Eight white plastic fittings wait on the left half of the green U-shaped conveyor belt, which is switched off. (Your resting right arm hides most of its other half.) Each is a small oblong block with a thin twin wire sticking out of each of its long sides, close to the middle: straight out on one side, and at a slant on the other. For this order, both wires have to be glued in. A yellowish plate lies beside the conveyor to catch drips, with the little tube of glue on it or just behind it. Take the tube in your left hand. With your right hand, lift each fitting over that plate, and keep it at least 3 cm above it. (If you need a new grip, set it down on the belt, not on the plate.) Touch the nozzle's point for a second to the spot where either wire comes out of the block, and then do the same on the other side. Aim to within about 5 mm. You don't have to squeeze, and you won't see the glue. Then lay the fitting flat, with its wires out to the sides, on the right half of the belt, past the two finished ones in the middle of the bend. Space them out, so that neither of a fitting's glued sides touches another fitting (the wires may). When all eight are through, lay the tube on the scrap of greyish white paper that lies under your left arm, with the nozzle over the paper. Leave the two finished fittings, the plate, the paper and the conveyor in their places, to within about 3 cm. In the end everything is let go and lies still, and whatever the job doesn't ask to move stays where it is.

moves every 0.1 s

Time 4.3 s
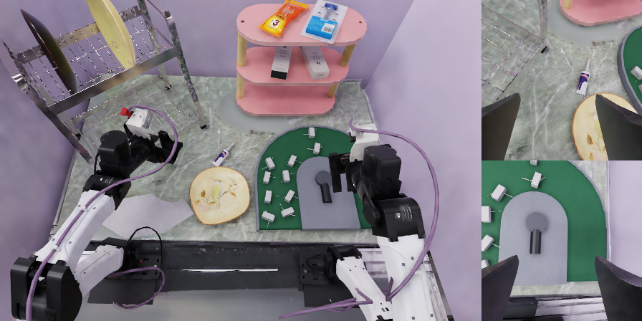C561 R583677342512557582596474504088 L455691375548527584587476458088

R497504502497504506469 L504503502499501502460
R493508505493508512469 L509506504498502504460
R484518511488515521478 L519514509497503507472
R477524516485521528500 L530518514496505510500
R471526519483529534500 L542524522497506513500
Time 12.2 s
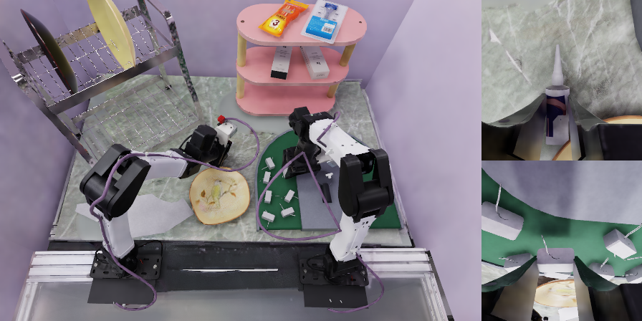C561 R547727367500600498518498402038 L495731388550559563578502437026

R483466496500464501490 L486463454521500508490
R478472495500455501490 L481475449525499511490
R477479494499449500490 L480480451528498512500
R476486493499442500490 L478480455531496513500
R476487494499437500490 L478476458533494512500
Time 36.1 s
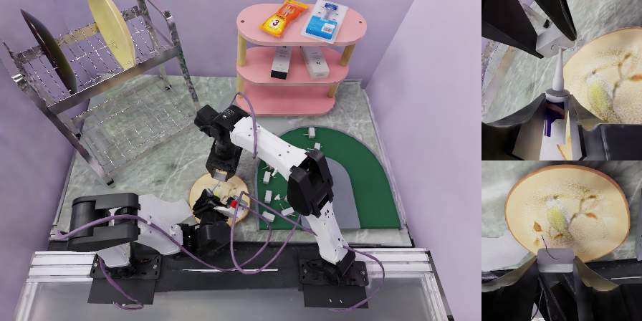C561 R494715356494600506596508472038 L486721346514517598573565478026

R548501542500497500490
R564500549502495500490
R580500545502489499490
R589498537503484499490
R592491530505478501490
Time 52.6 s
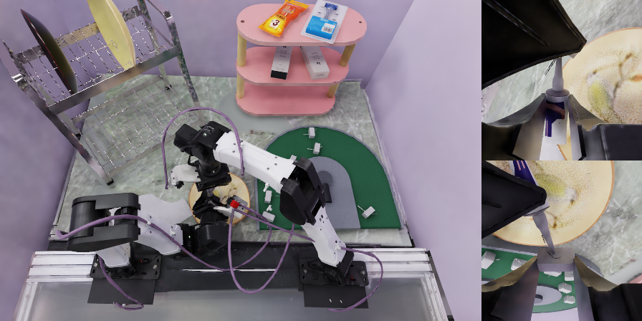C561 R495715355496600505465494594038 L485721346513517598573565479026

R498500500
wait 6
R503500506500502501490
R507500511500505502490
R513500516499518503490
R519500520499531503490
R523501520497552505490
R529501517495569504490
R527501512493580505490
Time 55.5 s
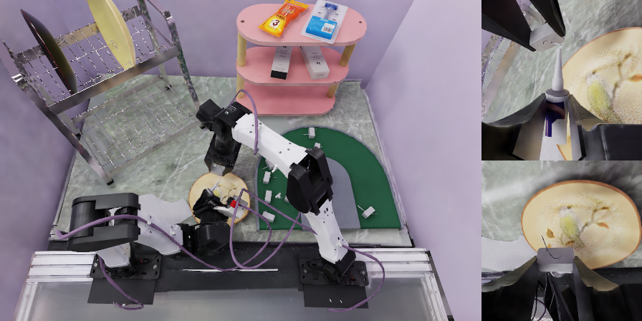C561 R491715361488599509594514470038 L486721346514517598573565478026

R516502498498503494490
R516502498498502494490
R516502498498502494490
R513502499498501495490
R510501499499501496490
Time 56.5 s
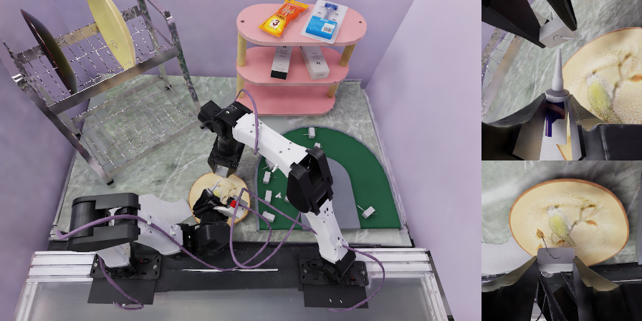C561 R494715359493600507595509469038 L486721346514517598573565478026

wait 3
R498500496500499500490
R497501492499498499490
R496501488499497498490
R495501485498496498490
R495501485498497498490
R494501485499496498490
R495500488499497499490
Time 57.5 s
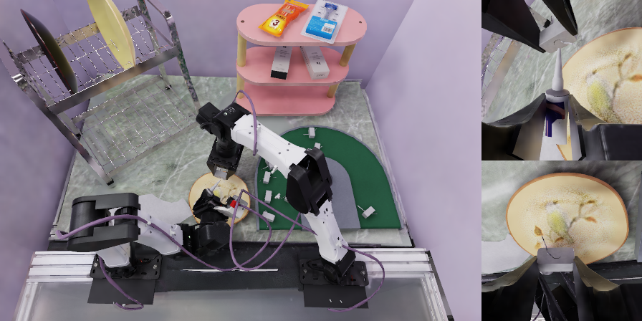C561 R494715357494600506595508470038 L486721346514517598573565478026

R496501491
R497501493
R498500493
R498500493
R498501493
R498500494
R499501495
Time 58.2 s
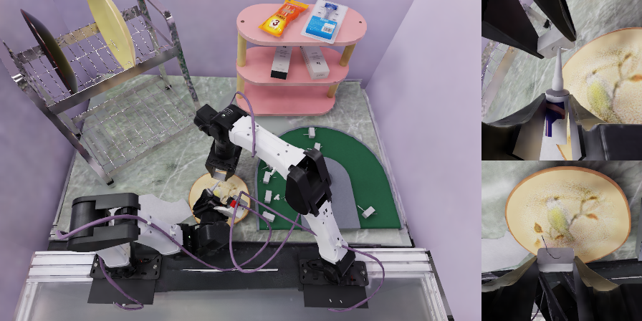C561 R493715356494600506596507472038 L486721346514517598573565478026

R500500497
R500500498
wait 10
R504500504
R508500509
R518500520
R527500532
R545501543500498500490
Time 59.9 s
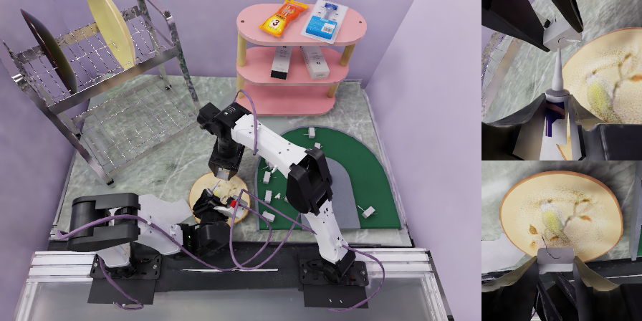C561 R497716358496600504596505471038 L486721346514517598573565478026

R558501552501496501490
R572501551502490501490
R581502544501485500490
R586499537502480501490
R585491537505477502490
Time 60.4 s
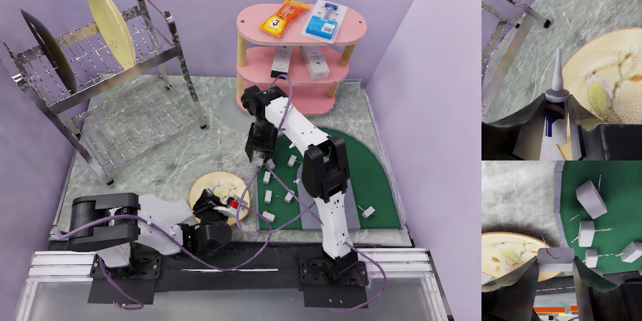C561 R527720373500600497597500476038 L486721346514517598573565478026

R588487528507473503490
R589486522507471503490
R592489512506469502490
R593490510507468502490
R593492501507467501490
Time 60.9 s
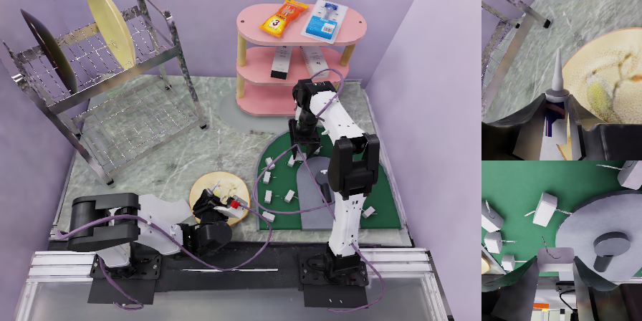C561 R562719376499600495600501502038 L486721346514517598573565478026

R593493496507466501490
R590492487507466501490
R589492481508466500490
R587494473507467500490
R585494469507468499490
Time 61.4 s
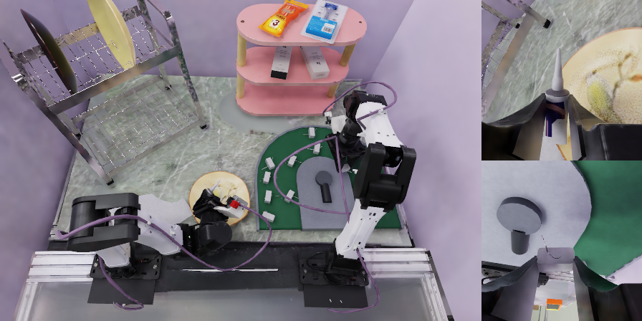C561 R596719364498600492595505532038 L486721346514517598573565478026

R578495464507470499490
R571496460507471498490
R561499460507474497490
R555500463507476497490
R544511474507481497490
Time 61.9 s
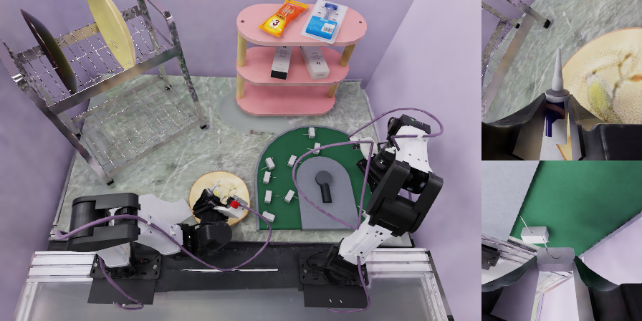C561 R618719345497600493584507553038 L486721346514517598573565478026

R536521483506485497490
R525527495506489496490
R518528504506492496490
R516521509507495495490
R515516510507497496490
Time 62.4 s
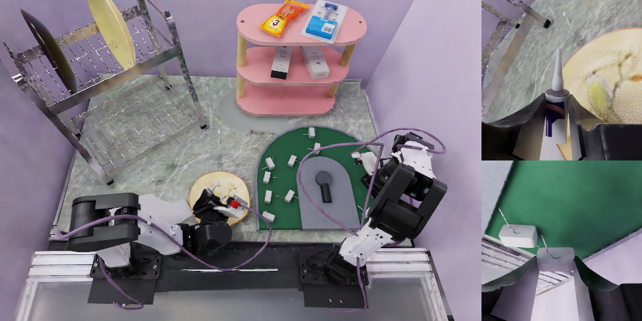C561 R623728340497600494579506561038 L486721346514517598573565478026

R514510509505498496490
R512506507504499497490
R511505505503499498490
R510505504503499498490
R509505503502499499490
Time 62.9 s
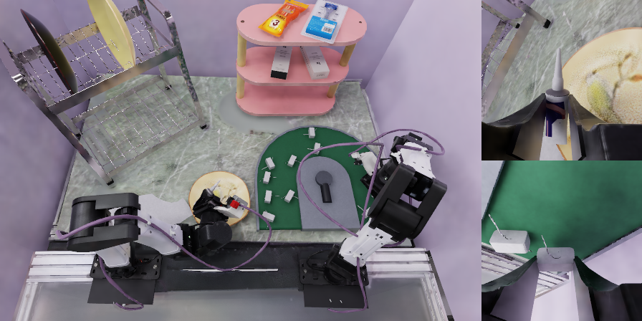C561 R624729341499600496579503562038 L486721346514517598573565478026

R509505503
R508504502
R505502502
R503500501
hold
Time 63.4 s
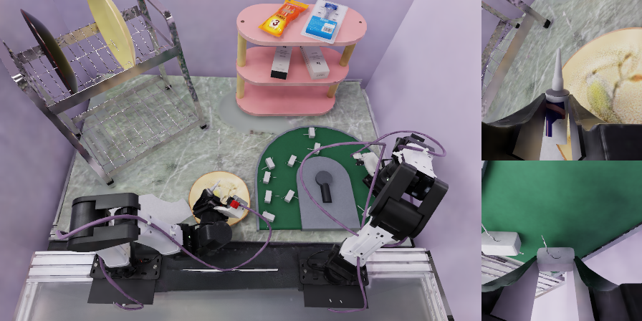C561 R626731342500600498578502562038 L486721346514517598573565478026

hold
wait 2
R500502500
R500506500
R500508500
R500510499
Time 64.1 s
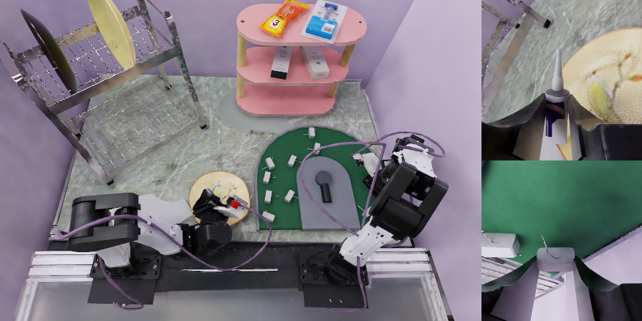C561 R626732342500600498578502563038 L486721346514517598573565478026

R500508500
R501506501
R501504501
R500503500
R499503500500500500514
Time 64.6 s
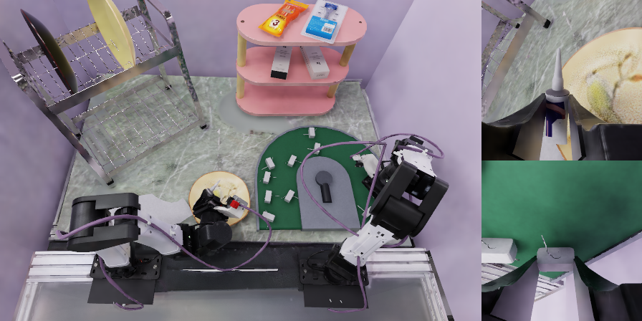C561 R626733342500600498578501562038 L486721346514517598573565478026

R499502500500500500511
R499502500500500500511
hold
hold
hold
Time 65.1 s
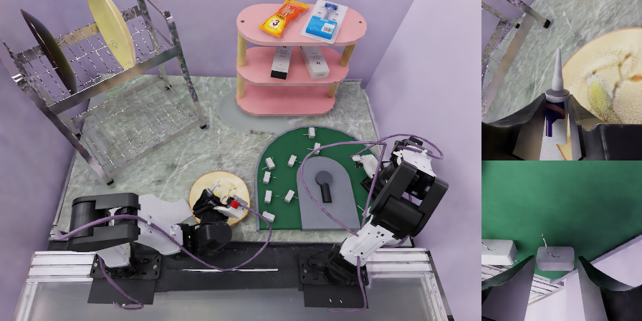C561 R626734341500600498578501562049 L486721346514517598573565478026

R500494500
R500489500
R499475500
R498461501500501500500
R483449510501506499500
R466443516502510499500
R440455521501516499500
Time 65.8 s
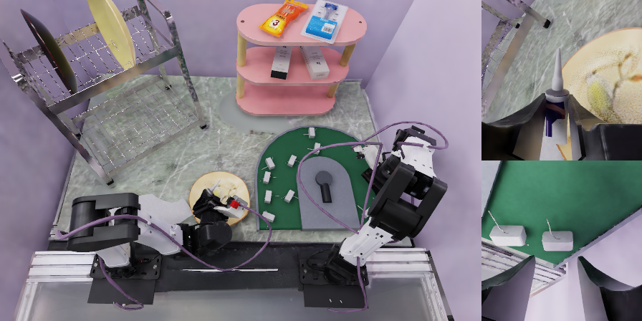C561 R622723345500600498580501560049 L486721346514517598573565478026

R423468524500521500500
R415481520500528500500
R416486517500534500500
R417487510501539499500
R417488505502542499500
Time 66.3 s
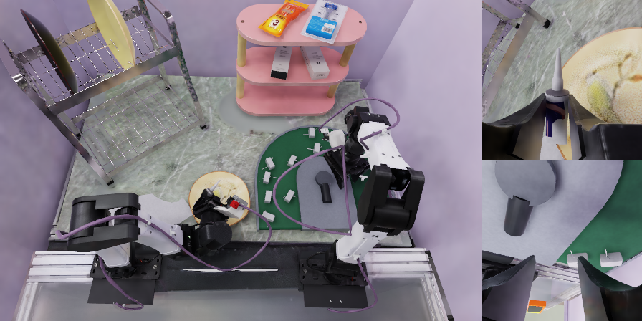C561 R590719353501600496591501541049 L486721346514517598573565478026

R417490496502543500500
R417491490502543500500
R420491481502543500500
R422491473502543500500
R428491462502541500500
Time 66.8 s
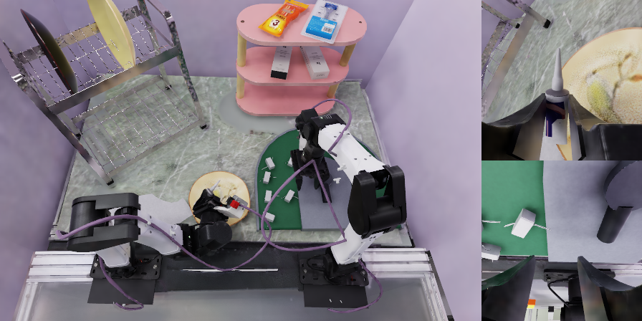C561 R558719348502600496600498503049 L486721346514517598573565478026

R433490456502539500500
R441494457502536500500
R447497460502534501500
R459505470501529501500
R466511479502524501500
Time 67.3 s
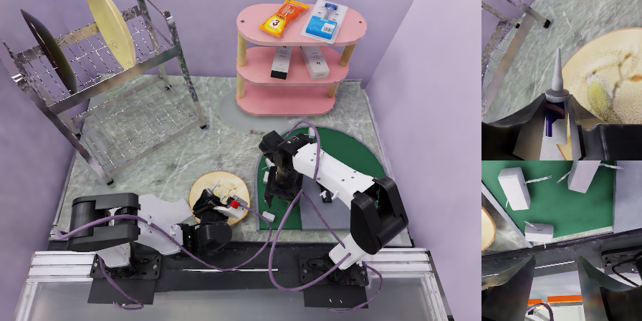C561 R537720332503600495596496472049 L486721346514517598573565478026

R476511492503517502500
R482510498503512502500
R488505502503508502500
R492502503502506502500
R494501501502504501500
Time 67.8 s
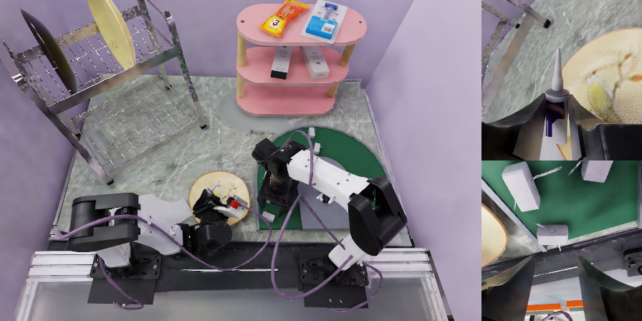C561 R533724331501600497593498462049 L486721346514517598573565478026

R496500500
R497500499
R497499499
R497499499
hold
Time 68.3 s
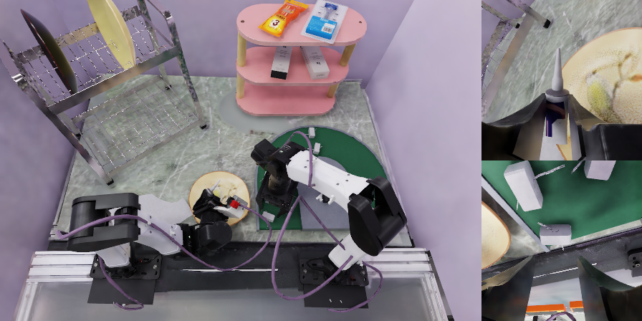C561 R532724331501600498592498460049 L486721346514517598573565478026

hold
hold
hold
R501502500
R500506499
R500512498500498500500
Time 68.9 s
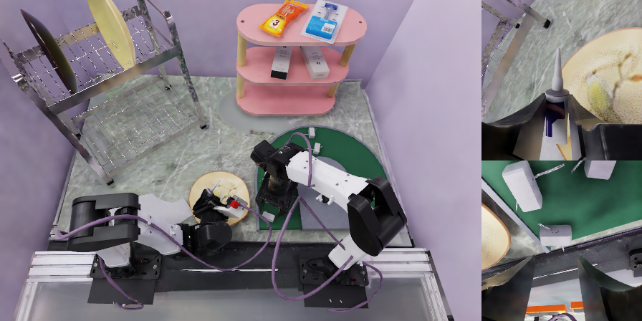C561 R532725330501600498592498460049 L486721346514517598573565478026

R500516498
R499517500
R499517501
R498515502
R498514502
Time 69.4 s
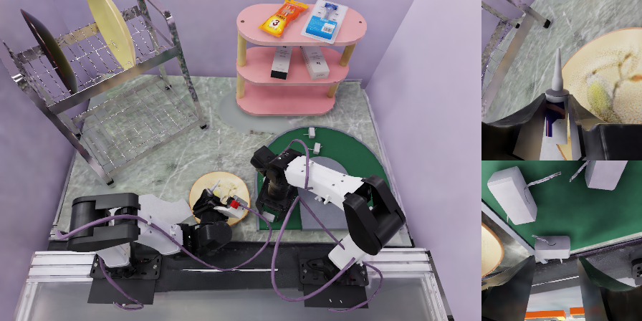C561 R532730330501600498592498460049 L486721346514517598573565478026

R499511501
R499508501
R499506501
R500504501
R500504500
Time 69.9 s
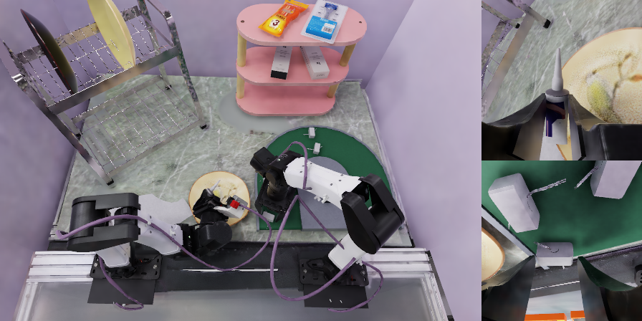C561 R531732330500600499592499460049 L486721346514517598573565478026

R501503499
R501503499
R501503499
R501502499
hold
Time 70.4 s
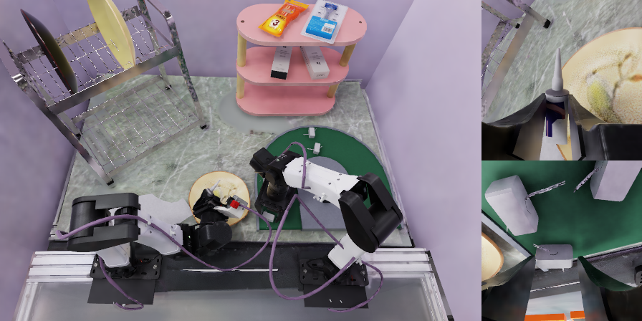C561 R531733330501600498592498460049 L486721346514517598573565478026

hold
hold
R500500500500499500460
R500500500500499500460
R500500500500499500463
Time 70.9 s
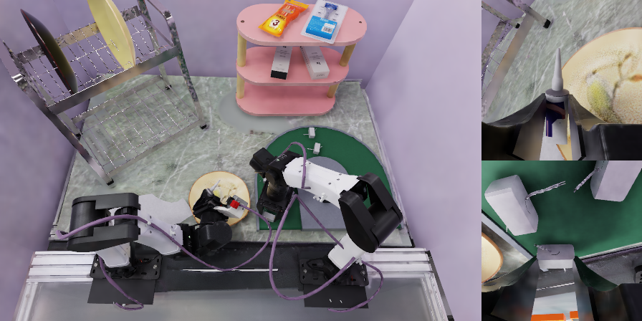C561 R531733330501600498592498461038 L486721346514517598573565478026

R500500500500500500463
R500500500500500500463
R500495500
R500490500
R501478500500498500490
R501466501500497500490
R497455511500487501490
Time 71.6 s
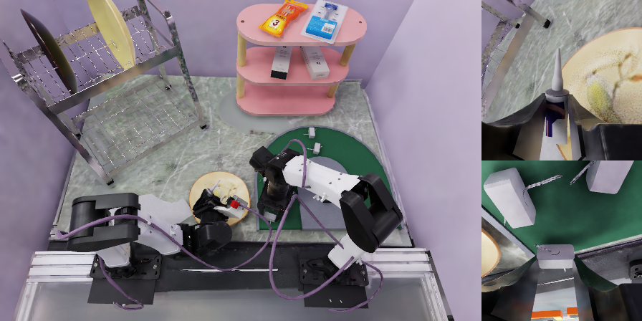C561 R532729330502600496593497463038 L486721346514517598573565478026

R496450520501477501490
R496458531501464501490
R498471535499455499490
R500485539498446498490
R500489542499439499490
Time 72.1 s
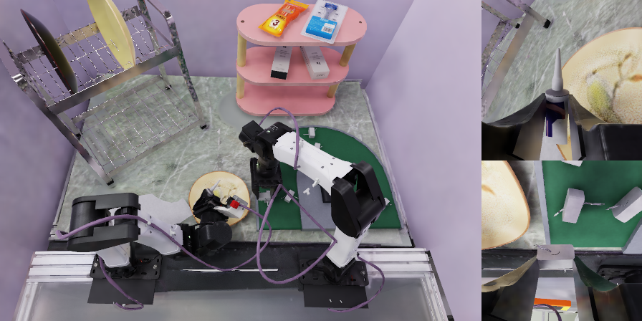C561 R527718343501600498600499509038 L486721346514517598573565478026

R495488543500432501490
R490487543501428502490
R483487541502426502490
R478488537502425501490
R472488530502426501490
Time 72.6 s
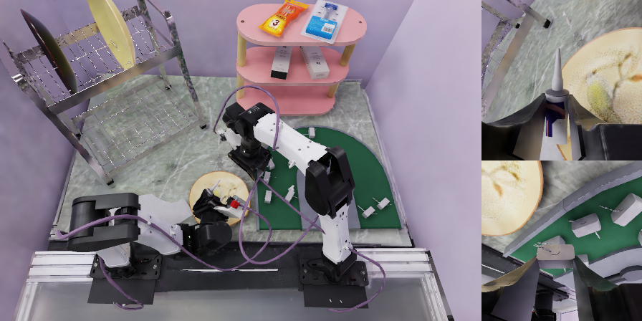C561 R522717360500600501560500580038 L486721346514517598573565478026

R465489525502427500490
R461489511502433500490
R459490501502439500490
R465491487502449500490
R468491481503457500490
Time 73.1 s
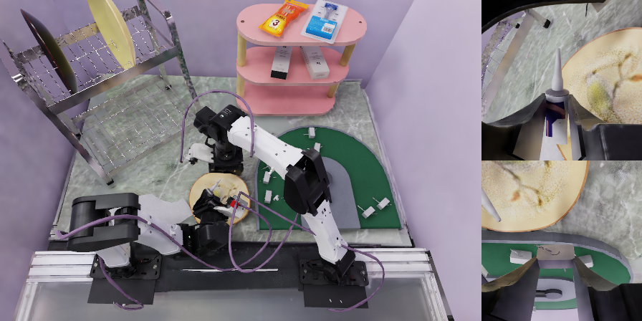C561 R506716363499600502487498599038 L486721346514517598573565478026

R476491481503472501490
R481491483503484502490
R488492489502493503490
R492491494502498503490
R495489499503500503490
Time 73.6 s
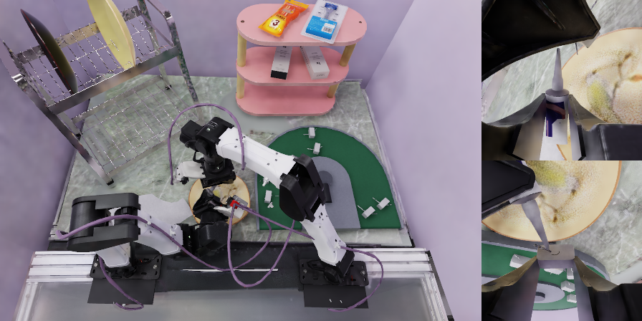C561 R500717357499600502468498595038 L486721346514517598573565478026

R496488501503500504490
R497489501502501504490
R497489501502501504490
R498489501502501504490
R498488501502501503490
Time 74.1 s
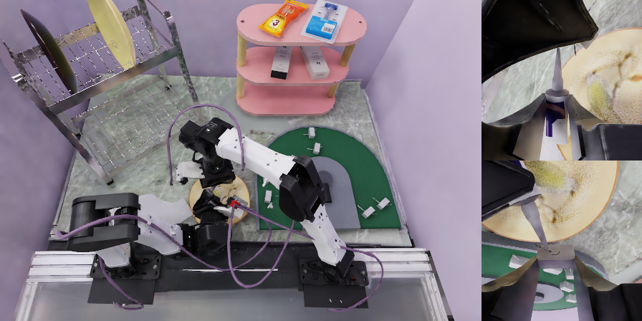C561 R499717357499600503467497595038 L486721346514517598573565478026

R498489501502501503490
R499489501502501503490
R499489501502501503490
R499491500
R499495500
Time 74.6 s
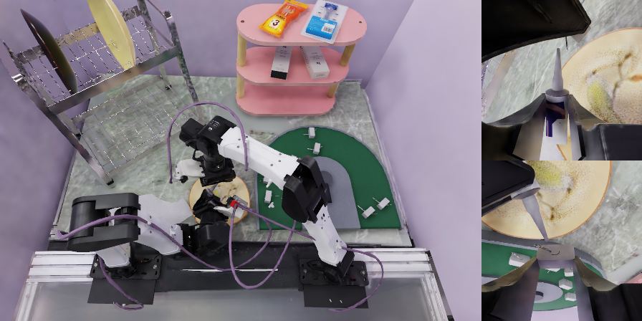C561 R499714357496600505468494594038 L486721346514517598573565478026

hold
R500503500
R500504500
R500504500
R500504500
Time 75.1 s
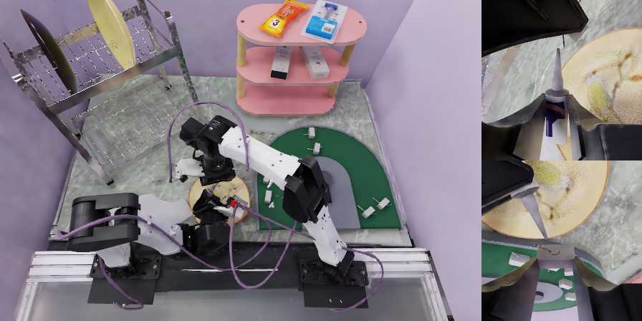C561 R499713357496600505468494595038 L486721346514517598573565478026

R500503500
R501503500
R501503500
R501503500
R500503500
R501503500
R501503500
R500503500
R500503500
R498503500
R497503500500499500490
R494503499501499501490
R492501498501498502490
R490501496501498503490
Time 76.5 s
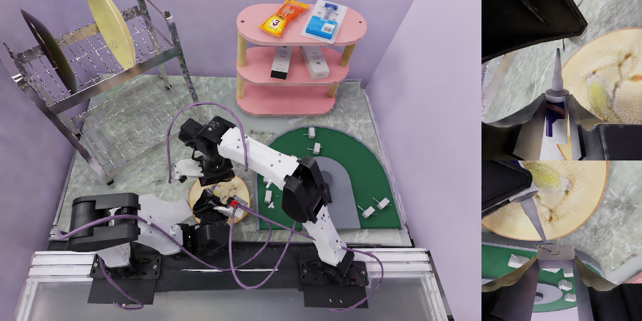C561 R498714357495600506468493594038 L486721346514517598573565478026

R491501495501498502490
R492501494501498502490
R493500494
R495500495500498501490
R496498497
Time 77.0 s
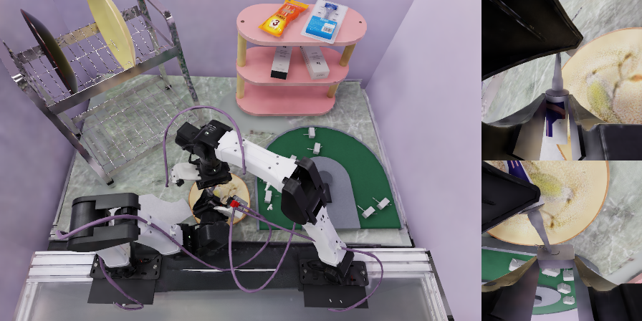C561 R496715356495600506466493594038 L486721346514517598573565478026

R497498498
R498498498
R498498498
R498498498
R498498499
R498498499
R498498499
R498498499
R498498499
R498498499
R498498499
R498498499
R498498499
R499499499
R499498499
R499498500
R499499500
R499499500
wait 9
R503499505500503501490
R507499511500506501490
R514500516500519502490
R519500520499532503490
R523500521497554505490
R528501520495571505490
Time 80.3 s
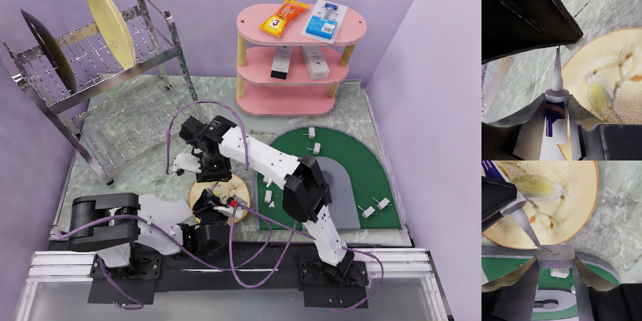C561 R498715358491599507492493599038 L485721346513517598573565479026

R525501515494582505490
R520501511493586506490
R512500509493588506490
R507500509492589507490
R502499511492589507490
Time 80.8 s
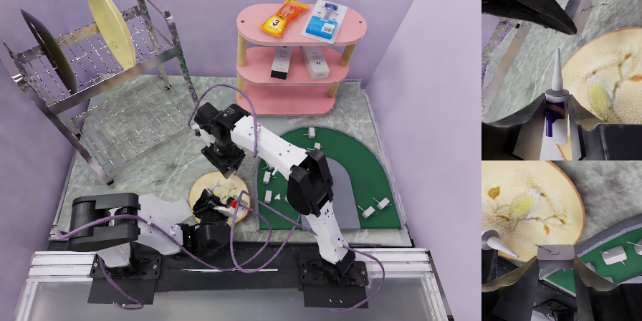C561 R501715360490599508577503564038 L486721346514517598573565478026

R498499513492588507490
R496499512492581506490
R494499511492574505490
R495499506493558502490
R497500502494544500490
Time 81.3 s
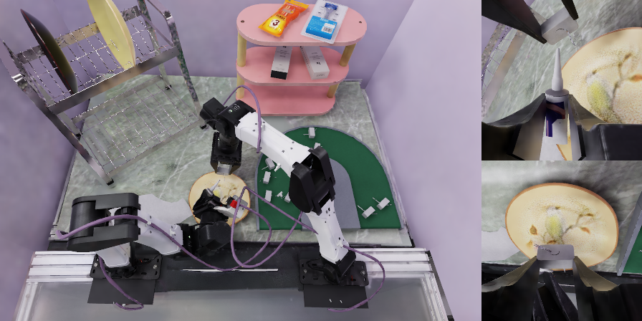C561 R495714361488599508598513487038 L486721346514517598573565478026

R499501498496528498490
R501502495497517496490
R505502496498510495490
R507502497499506495490
R510502501499505495490
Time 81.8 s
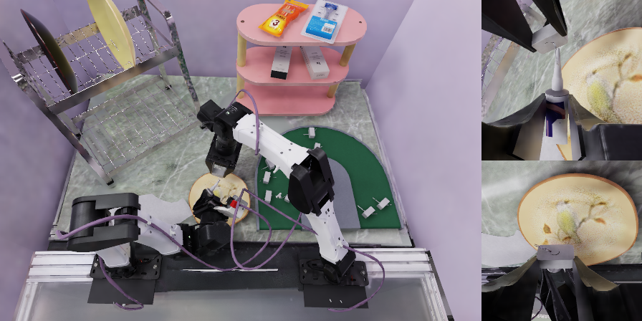C561 R491714359487599507595514473038 L486721346514517598573565478026

R512502503499505495490
R513502503499505495490
R513502503500505494490
R512502504500504495490
R510502503500503495490
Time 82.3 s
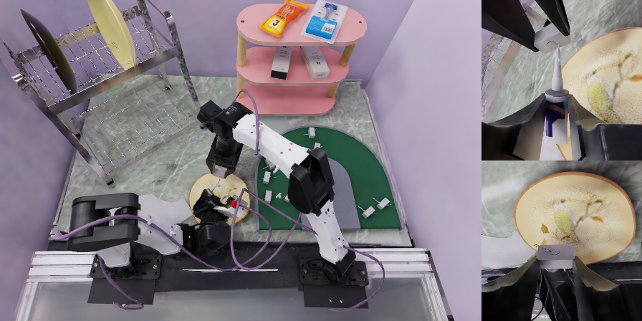C561 R493714358490599507595512470038 L486721346514517598573565478026

R507502504501502497490
R504501504
R501501505
R500500504
R500500503
